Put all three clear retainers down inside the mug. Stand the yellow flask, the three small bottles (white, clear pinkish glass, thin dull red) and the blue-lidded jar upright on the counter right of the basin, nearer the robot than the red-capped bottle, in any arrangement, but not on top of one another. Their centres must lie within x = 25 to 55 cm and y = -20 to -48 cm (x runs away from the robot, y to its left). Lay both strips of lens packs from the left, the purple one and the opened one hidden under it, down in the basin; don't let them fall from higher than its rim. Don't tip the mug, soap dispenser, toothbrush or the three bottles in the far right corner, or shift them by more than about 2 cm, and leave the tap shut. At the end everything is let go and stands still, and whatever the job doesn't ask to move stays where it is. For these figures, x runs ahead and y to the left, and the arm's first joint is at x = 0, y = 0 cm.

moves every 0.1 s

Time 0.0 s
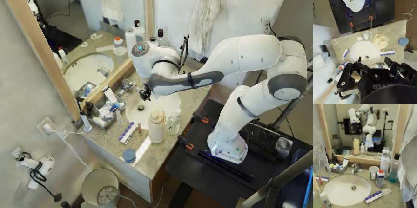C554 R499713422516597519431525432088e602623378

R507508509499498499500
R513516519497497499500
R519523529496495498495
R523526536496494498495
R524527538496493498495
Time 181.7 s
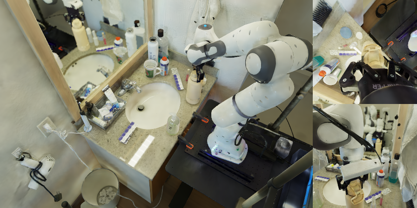C554 R561747480503600497520497402071e599621387

R497502503503497504490
R497502502503497504490
R497502502503497503490
R497502501503497503490
R496502500502498503490
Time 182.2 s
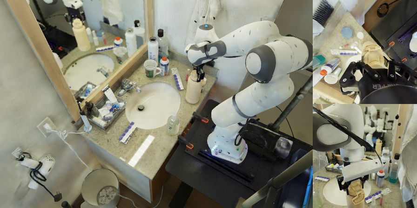C554 R561747481502600499521499402071e599621387

R497502499502498502490
R497501497
R498501496
R499501496
R500500496
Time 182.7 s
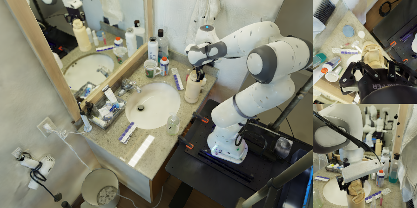C554 R560747482500600501523501403071e600621387

R500500497
R500500497
R500500497
R501500498
R501500498
R501500498
R501500498
R501500498
R501500498
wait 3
R501500499499501500517
R501500499499501500517
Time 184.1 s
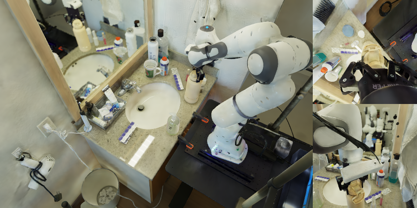C554 R560748481500600501523501403074e600621386

R501500499499501500517
R500499501500501500511
R499495505
R499494507
R499494507
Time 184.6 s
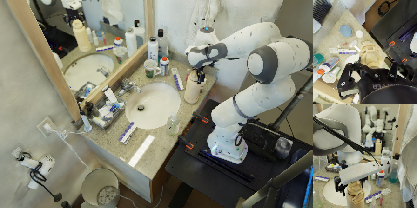C554 R560749479500600499523499403088e600621386

R499494507
R499495505
R500497503
hold
hold
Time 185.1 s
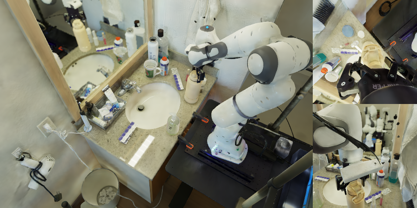C554 R560747481500600501522501403088e600621386

R500493500
R500486501
R499480502
R498477503
R498472501
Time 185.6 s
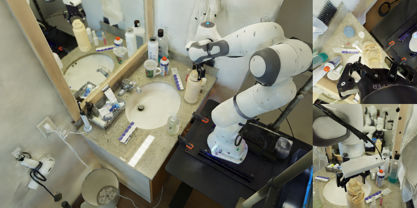C554 R560742482500600500522500402088e602622384

R498468500
R488464496500497500500
R477461492500495500500
R464474487500493500500
R456490483500492500500
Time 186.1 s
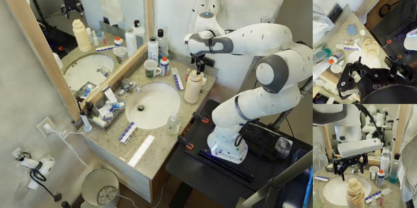C554 R557730481500600501526501403088e605623379

R452504480499492500500
R464508484499494500500
R465513484499494500500
R463516484499494501500
R457520482499493501500
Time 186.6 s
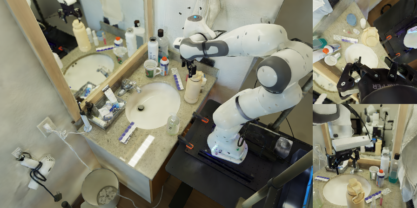C554 R542730474501600500535500406088e604623380

R464518488500494501500
R463520487500494501487
R461522486500494502487
R456524483500493502490
R465520487500494502500
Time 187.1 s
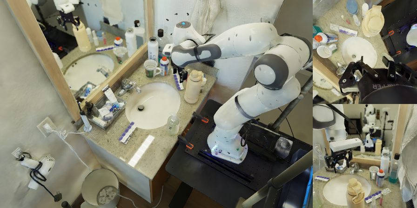C554 R530735467501600500544499410075e601622384

R464522485500494502500
R463523484501494502500
R458525481501493502500
R466521485500495502500
R466523483500494502500
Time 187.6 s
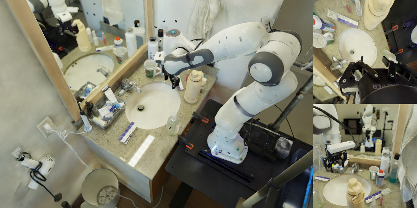C554 R520740461502600500551499414075e597621388

R464524482500494502500
R459527479500493502500
R466522483500495502500
R466524482500494502500
R464525481499494502500
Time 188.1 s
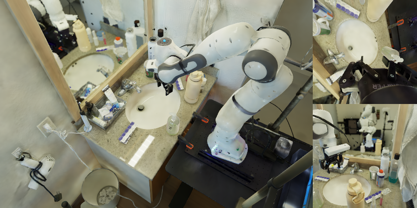C554 R509747454501600501558500419075e590621393

R460528478499493502500
R467523482499495502500
R467525481499494501500
R466526479499494502500
R462529475500493502500
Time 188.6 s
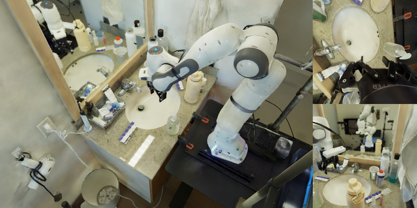C554 R499754446501600500565499424075e583621397

R468524480500495502500
R468526479500494502500
R467527479500493502500
R464530476500492501500
R471525481500494501500
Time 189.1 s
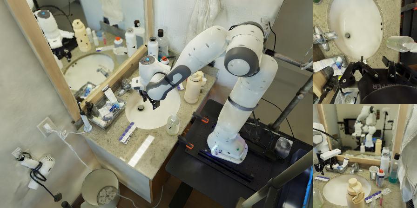C554 R491760439501600500570499429075e575622400

R469527480500494501500
R467528479500493501500
R464531476501492501500
R470526480500493502500
R468527479500493502500
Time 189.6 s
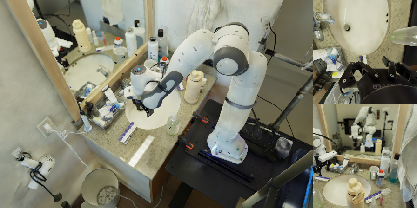C554 R481769430501600500576499436075e564626405

R466528478500492502500
R462530475500492502500
R469525479500494502500
R468526479500494502500
R468525480500493502500
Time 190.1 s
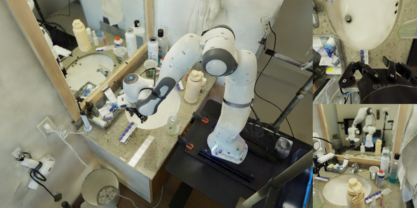C554 R472775423502600500582499442075e555630407

R468524480500493502500
R470523480499494502500
R475520484499496502500
R478517486499496502500
R480515488500496502500
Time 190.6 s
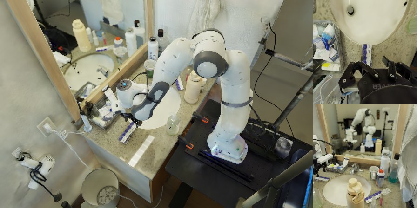C554 R464780418502600500585499447075e548635409

R482514489500497502500
R484513489500497502500
R485513489499497502500
R486512490499497502500
R486512490499497502500
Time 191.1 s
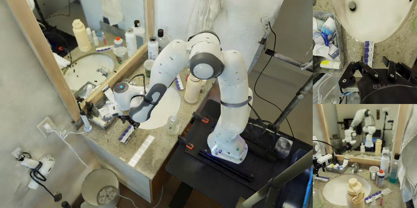C554 R461782416502600500586499449075e545637409

R488511490500497502500
R490510491
R492509492
R493508493
R494507494
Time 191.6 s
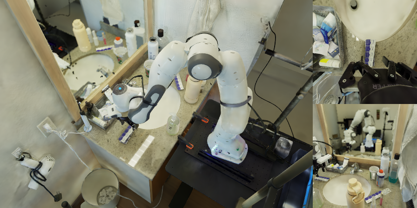C554 R459783415501600501587499450075e543638409

R495506495
R496505496
R498503498
hold
hold
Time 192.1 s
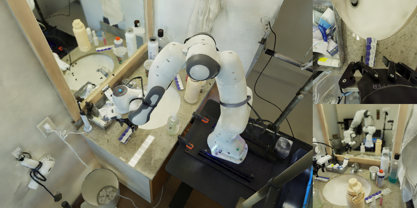C554 R458785414500600500587500451075e542639410

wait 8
R501507500
R501516500
R501523500
R501527500
R501526501
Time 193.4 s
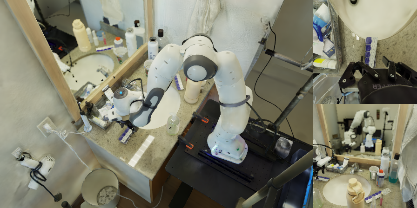C554 R458790413500600500587500451075e540641411

R500519503
R498515504
R497513504
R497513504
R497513503
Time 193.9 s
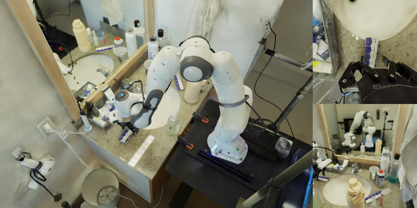C554 R459794413500600499587500451075e537644412

R497513503
R497514503
R497512503
R497509503
R497506502
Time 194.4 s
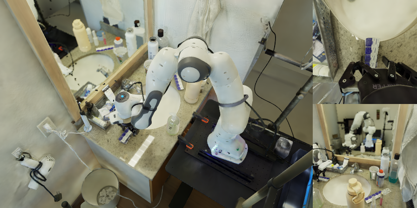C554 R459797413500600499587500451075e536646413

R497504502
R497504502
R498504502
R499503501
R500502501
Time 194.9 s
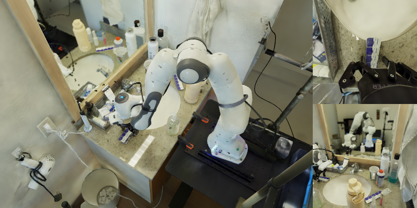C554 R458798414500600500587500451075e535646412

hold
hold
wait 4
R500500500
R500500500499500500460
R500500500499500500460
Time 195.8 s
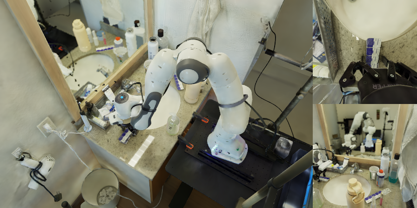C554 R458798414500600500587500451067e534646412

R500500500499500500460
R500500500499500500460
R500500500499500500460
R501501499499500500460
R501501499499500500460
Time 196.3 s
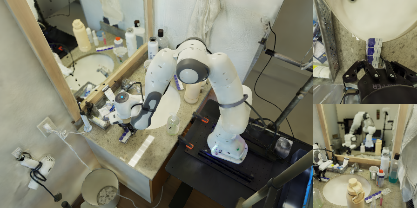C554 R458798415500600500587500451047e534646412

R500501498499500500460
R500501498
R500501498
R500501498
R501501498
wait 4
R501493499
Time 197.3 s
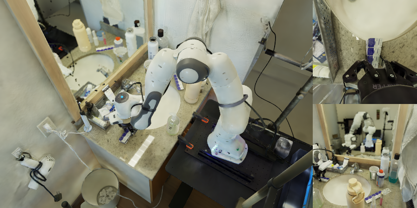C554 R458798414500600500587500451047e535647412

R501485499
R501485500
R501486501
R503487503
R503488503
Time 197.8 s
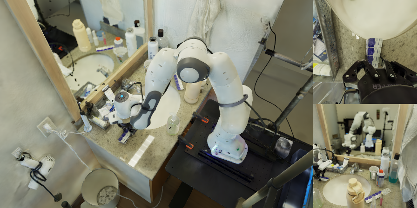C554 R457798413499600499587500451047e535646413

R504488503
R504488503
R504489503
R505492502
R506496500
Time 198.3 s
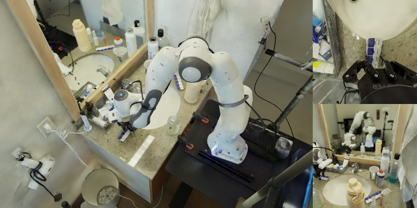C554 R457795414499600500587501451047e536645412

R505499499
R503501499
R501502500
hold
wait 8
R505501510
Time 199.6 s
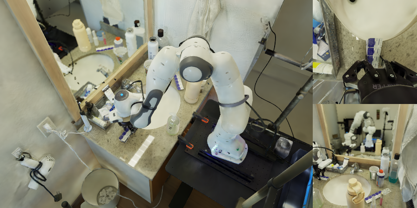C554 R459794414500600500587500451047e537644413

R512501521
R520500532
R526500539
R527498539
R527496538
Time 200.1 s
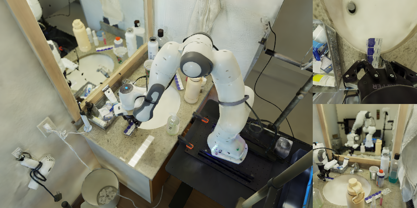C554 R466796427502600499587498450047e540643417

R527494537
R527494537
R520494525
R519495525
R520495526
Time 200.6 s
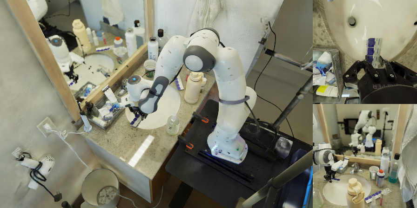C554 R474795440502600499587498450047e545642423

R523495532
R518496525
R519498527
R520501528
R523503532
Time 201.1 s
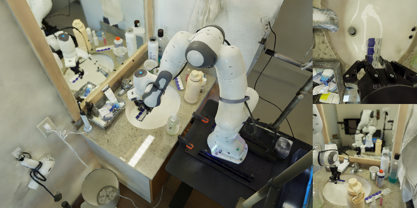C554 R482795452502600499587498450047e549641427

R517502525
R517510525
R516519524
R517528527
R512525521
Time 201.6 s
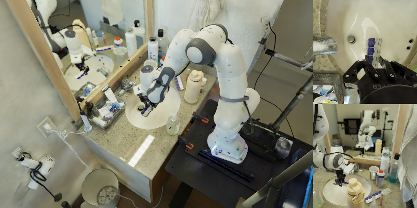C554 R490799462501600498586498449047e551643432

R509532519
R505538519502498502490
R504544520502498501490
R501537517502498501490
R499539517502498501490
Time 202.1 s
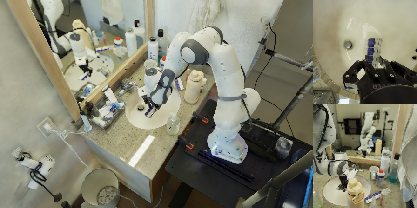C554 R495811466502600497586497449047e548650438

R498538516503497502490
R498537516503497502490
R498535515503497502490
R497528512502498501490
R496524511502498501490
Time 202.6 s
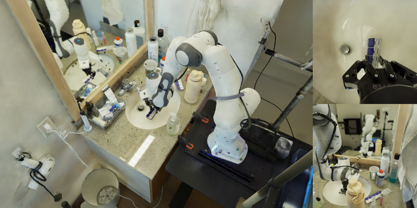C554 R497821469501600497586497449047e544658443

R495520510503497502490
R496518510503497502490
R497517509503497502490
R497516509503497501490
R497515509503497501490
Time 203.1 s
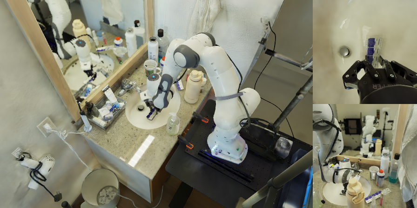C554 R497826471501600497586498449047e543662445

R496515509503497501490
R496513508503497501490
R496511507503497502490
R495508506503497502490
R496506505503498501490
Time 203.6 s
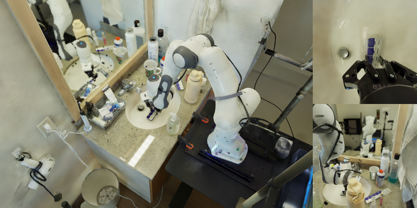C554 R497828472501600498586498449047e542665446

R496505505502498501490
R496505505502498501490
R496505504502498501490
R498504502
R499503501
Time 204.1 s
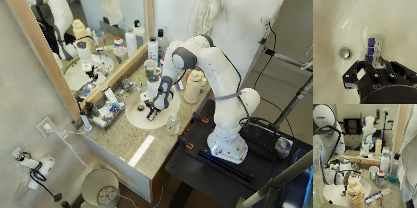C554 R496829473500600499588500452047e541666446

hold
hold
hold
hold
hold
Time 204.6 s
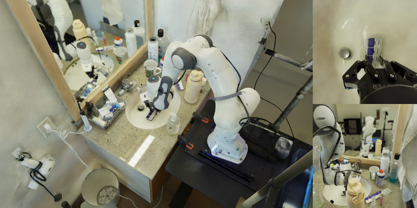C554 R496830473500600500587500451047e541666446

hold
hold
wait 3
R501499499500500500524
R501499499500500500524
R501499499500500500524
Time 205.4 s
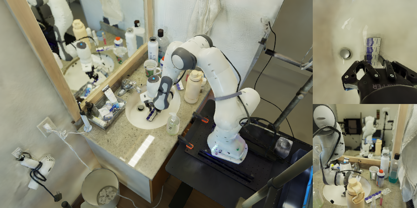C554 R496830473500600500587500451057e541666446

R501499499500500500517
R501499499500500500509
hold
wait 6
R500486500
R500474500
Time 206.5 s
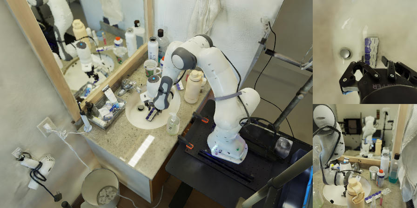C554 R496829473500600500587500451070e542665446

R501455500500500500507
R503439499499500500507
R506428497498500499515
R509422497498500498510
R511421496498499497508
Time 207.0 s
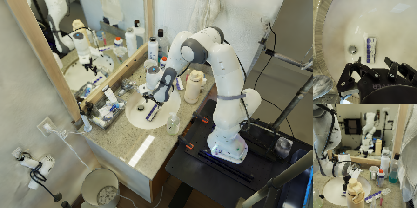C554 R494808475498600502586503450088e551650441

R512423495498499497500
R511434494498499498500
R510444493497499498500
R509465492497498499500
R507481492497498499500
